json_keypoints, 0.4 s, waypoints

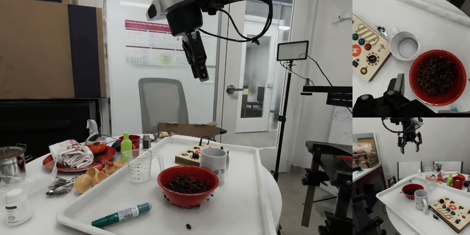R 493 33 322, -25 -24 -94, -45 89 -11, 83. Camera 357 495 315, 39 -90 -18, -91 -40 2
{"arm": {"points": [523.8, 62.2, 434.8, 516.1, -12.3, 328.0, 470.3, 78.8, 317.0]}}

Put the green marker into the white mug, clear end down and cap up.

{"arm": {"points": [612.4, 173.5, 331.5, 616.8, 103.8, 221.1, 549.9, 182.3, 217.1]}}
